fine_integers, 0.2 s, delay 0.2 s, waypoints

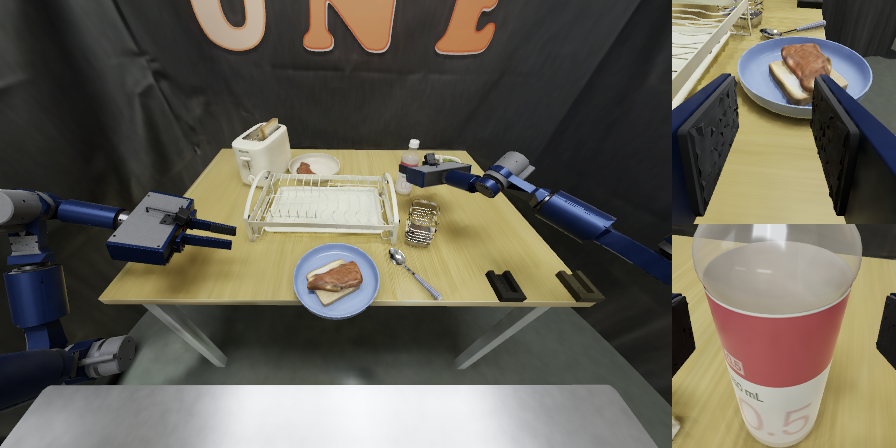R 822 -272 114, 91 24 -35, 26 -97 1, 83. L 459 231 146, 8 -94 -34, -100 -9 1, 32. Base. Head 0 44. Camera 118 -1 512, 72 -1 -69, 0 -100 1
82217,-27173,11356,-24419,-3281,-17039,8251,45873,23141,14625,15436,-13976,10681,3247,0,0,0,-2,7667

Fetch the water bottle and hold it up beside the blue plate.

83018,-26975,11156,-24291,-3336,-16958,8211,45806,23219,14600,15446,-13959,10667,3206,6,-13,4,0,7649
